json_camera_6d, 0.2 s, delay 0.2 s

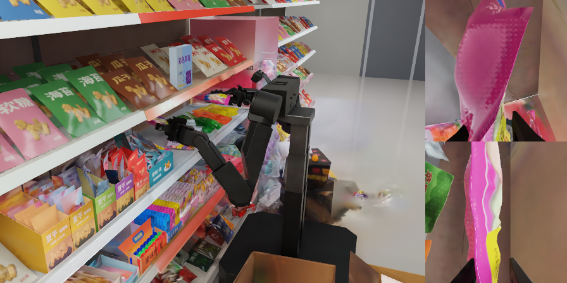R 63 -240 2067, -94 2 -35, 15 -89 -43, 26. L -195 -77 1715, -55 -32 77, 29 -94 -18, 26. Camera 644, 0 -94 -34
{"right": {"position": [0.063, -0.240, 2.067], "rotation": [0.322, 0.456, -0.829, 0.145, -0.890, -0.433], "gripper": 0.026}, "left": {"position": [-0.195, -0.077, 1.715], "rotation": [-0.783, -0.119, -0.610, 0.286, -0.940, -0.185], "gripper": 0.026}}

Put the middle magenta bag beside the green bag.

{"right": {"position": [0.066, -0.248, 2.078], "rotation": [0.308, 0.455, -0.835, 0.146, -0.890, -0.431], "gripper": 0.000}, "left": {"position": [-0.176, -0.105, 1.741], "rotation": [-0.742, -0.047, -0.669, 0.240, -0.950, -0.199], "gripper": 0.000}}
